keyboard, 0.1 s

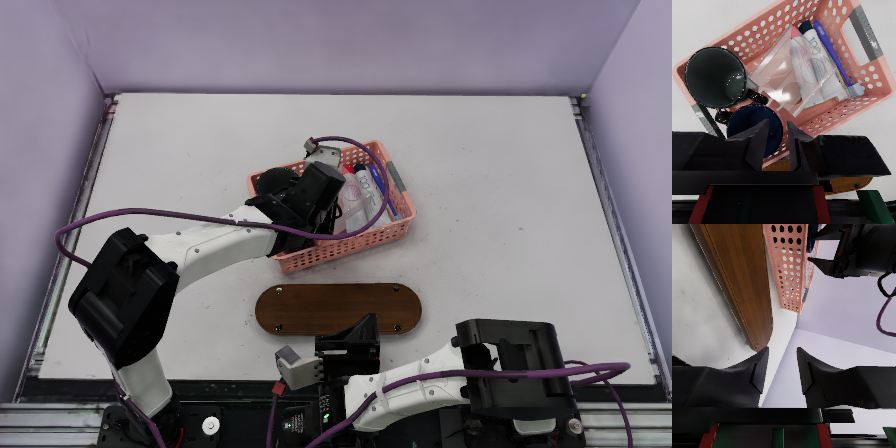R 44 848 306, -1 35 94, 0 -94 35, 46. L -44 851 527, 13 70 70, 98 1 -19, 28. Camera 952, -1 86 52, 100 1 0

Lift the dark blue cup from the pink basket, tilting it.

L> f3 x1
